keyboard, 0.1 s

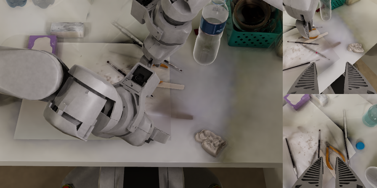R 22 746 564, -18 97 18, 72 0 70, 41. L 11 712 381, 27 89 36, 80 0 -60, 93. Camera 792, 0 84 55, 100 0 0

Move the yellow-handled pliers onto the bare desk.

R> a3 w2 x14 L> x1
